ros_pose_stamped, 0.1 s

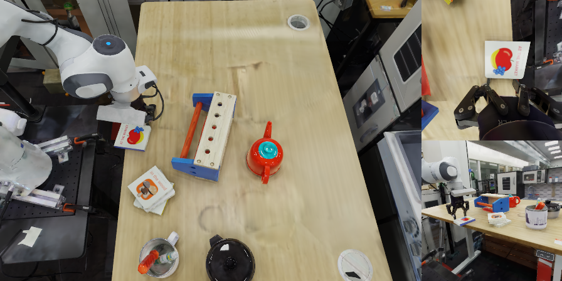R 384 109 12, -2 -2 -100, -98 22 1, 67. Camera 588 -392 848, 3 45 -89, 100 -6 1
pose: {position: {x: 0.3837, y: 0.1094, z: 0.0118}, orientation: {x: 0.626, y: -0.780, z: 0.003, w: 0.013}}
gripper: {position: 0.0666}

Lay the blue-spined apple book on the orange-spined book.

pose: {position: {x: 0.3730, y: 0.1019, z: 0.0135}, orientation: {x: 0.622, y: -0.783, z: -0.001, w: 0.001}}
gripper: {position: 0.0664}
